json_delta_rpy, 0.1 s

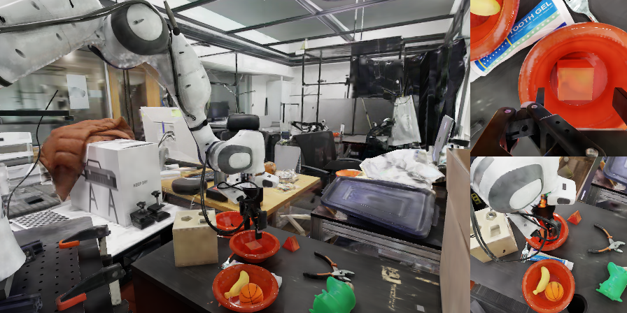R 639 14 98, -2 -3 -100, 17 98 -3, 73. Camera 153 -585 525, 56 80 -21, 82 -58 -2

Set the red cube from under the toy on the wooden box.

{"arm": {"position": {"x": -0.2, "y": 0.2, "z": -0.5}, "rotation": {"roll": 0.1, "pitch": -0.1, "yaw": -0.2}, "grip": 0.83}}
